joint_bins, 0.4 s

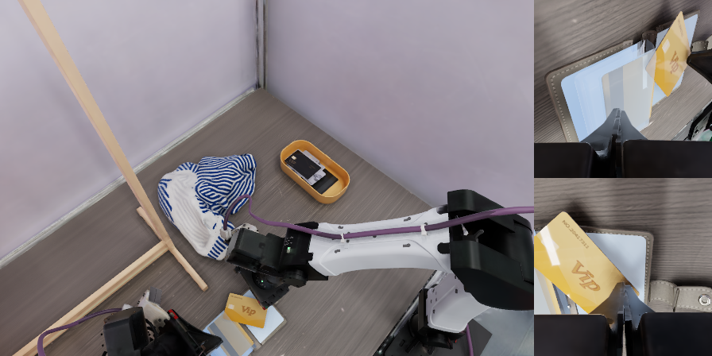R joints 31 97 57 -30 -1 37, 277 -111 28, 29 19 -94, -8 -97 -22, 0. L joints -30 110 63 -14 33 -37, 287 9 31, 7 -67 -74, -7 -74 67, 0. Camera 148 6 759, 38 -39 -84, -71 -70 0

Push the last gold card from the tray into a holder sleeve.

128 133 133 132 124 129 0 128 128 128 128 128 128 1
